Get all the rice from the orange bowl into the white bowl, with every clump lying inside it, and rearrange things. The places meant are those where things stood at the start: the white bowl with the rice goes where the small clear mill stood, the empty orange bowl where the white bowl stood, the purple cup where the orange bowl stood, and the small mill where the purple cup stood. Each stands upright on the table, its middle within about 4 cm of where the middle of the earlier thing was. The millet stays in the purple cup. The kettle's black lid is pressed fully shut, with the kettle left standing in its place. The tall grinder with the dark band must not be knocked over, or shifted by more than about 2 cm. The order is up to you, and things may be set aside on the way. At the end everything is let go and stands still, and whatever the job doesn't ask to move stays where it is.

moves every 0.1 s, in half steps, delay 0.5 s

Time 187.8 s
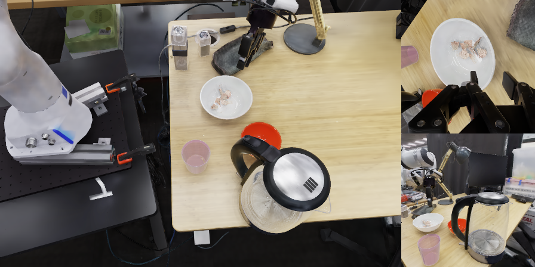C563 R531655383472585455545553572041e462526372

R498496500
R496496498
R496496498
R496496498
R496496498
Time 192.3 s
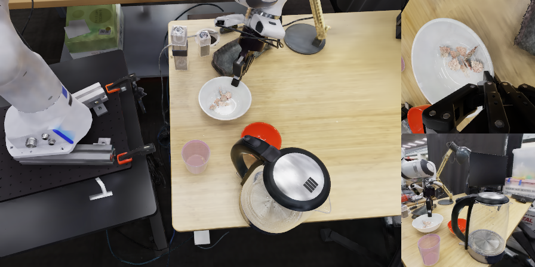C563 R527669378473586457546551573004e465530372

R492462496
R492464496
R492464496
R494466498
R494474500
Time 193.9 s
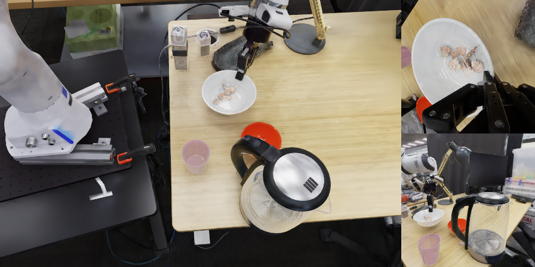C563 R529662378472585456545552572004e464527371

R504504502
R504504502
R504504502
R504504502
R504502502
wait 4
R514498503500490500496
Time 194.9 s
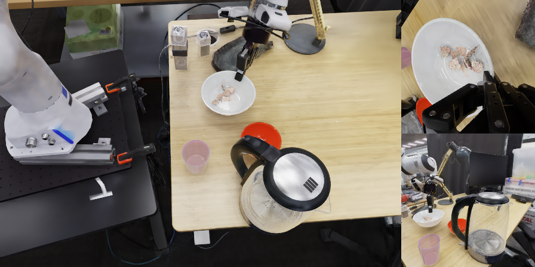C563 R529663378472585456545552573004e464527371

R526496508500482500496
R553492513500462500496
R577488519500448500496
R595486520500436500496
R605486516500428502496
R610488505500424502496
R613488493500424502496
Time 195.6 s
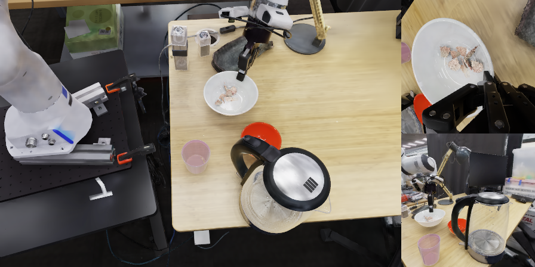C563 R531663378475585455541552575004e464528371

R605500480500428502496
R598510470500434502496
R572530470500452502496
R547548477500470502496
R525550487500484502496
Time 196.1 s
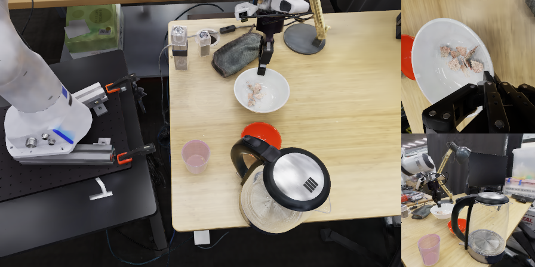C563 R548660381497586449507552585004e465530373

R516546495500492502496
R516532499
R518522499
R518514499
R516512497
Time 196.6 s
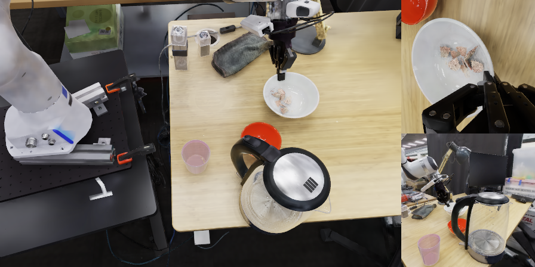C563 R561663378513586450479551583004e468532371

R508508494500498498538
R500506492500498498538
R500506492500498498536
R498508494500500498527
R498508494500500498517
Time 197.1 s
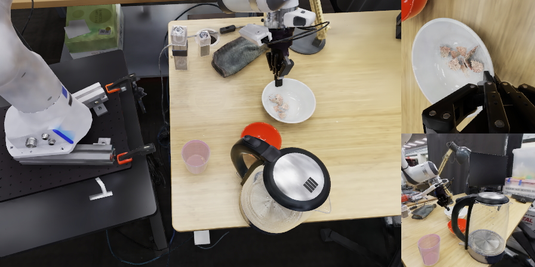C563 R561670378513586450476551583004e470536372

R498508494502500498508
R496508496
R496508496
R494508496
R496506496
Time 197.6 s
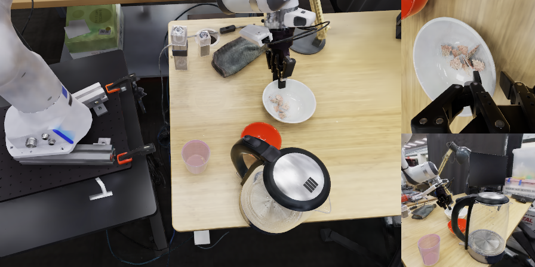C563 R561669377514585450476552582038e470536372

R496502498
hold
hold
hold
hold
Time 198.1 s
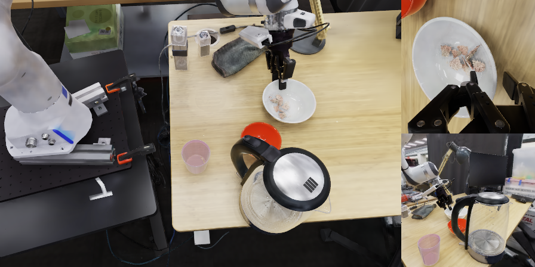C563 R561670377514586451475551582042e470536372

hold
hold
hold
hold
hold
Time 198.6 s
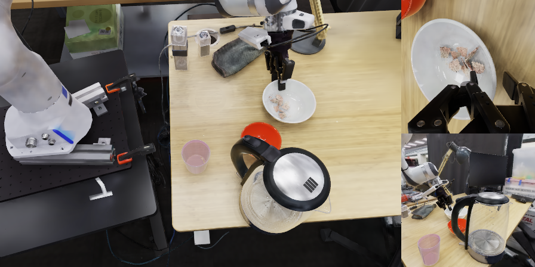C563 R561671377515586451476551582042e470536372

R497480512
R493462522
R473428508504504502500
R453400489508510504500
R422394435516520507500
R400396392523526511500
R390410357527528512500
R389424347531524512500
R404458368529518510500
R416486393528514508500
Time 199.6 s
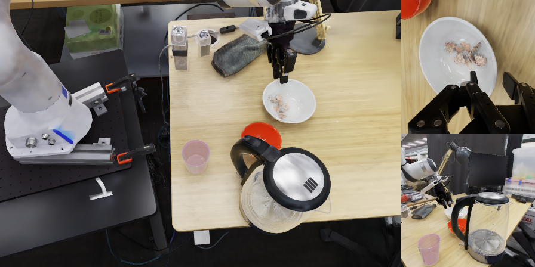C563 R561663378516587452478550584042e466530370

R444516437520508505500
R466534470512502503500
R484536493508498502500
R496532502506498502500
R506522502
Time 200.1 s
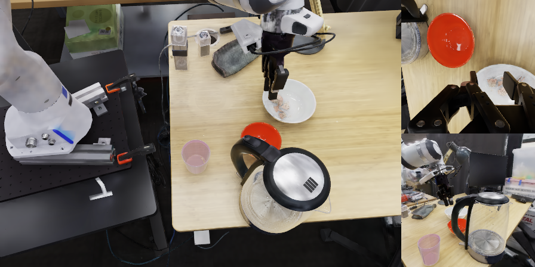C563 R546649352505593463492538592042e455513355

R510516501
R512510501
R512508501
R512508501
R512508501
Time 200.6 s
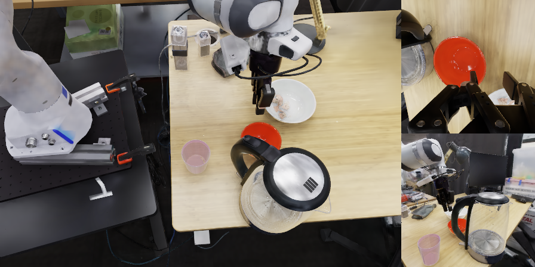C563 R539653346503595468494533594042e453510351

R512508499
R512506499
R512504501
R510502503
R506500504
R500500504
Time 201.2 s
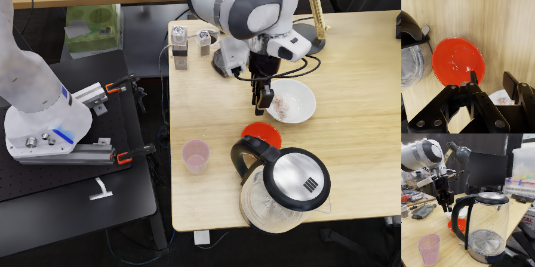C563 R539654346503595468494532595042e453510351

R498500504
R496498502
R496498500
R496498498
R496498498
